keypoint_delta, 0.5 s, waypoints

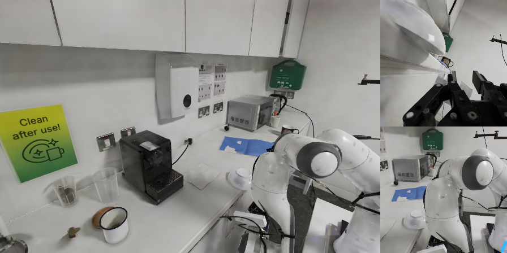R 373 627 659, 46 -37 81, 70 -42 -58, 32. Camera 602, 0 36 93, 100 0 0

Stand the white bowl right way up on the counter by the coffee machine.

R495507523461458493454457500
